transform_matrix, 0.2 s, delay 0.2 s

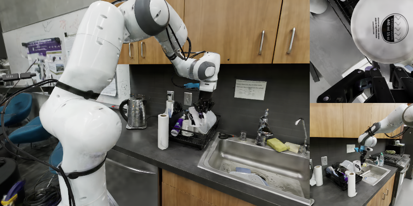R 664 59 221, 4 14 -99, 94 -33 -1, 17. Camera -100 -397 516, 65 72 -25, 74 -67 -1
matrix: 0.327 0.944 0.041 0.664 0.934 -0.330 0.138 0.059 0.144 -0.007 -0.990 0.221; gripper: 0.017

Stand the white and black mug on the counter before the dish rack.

matrix: 0.328 0.943 0.049 0.663 0.933 -0.332 0.140 0.059 0.149 0.000 -0.989 0.224; gripper: 0.000
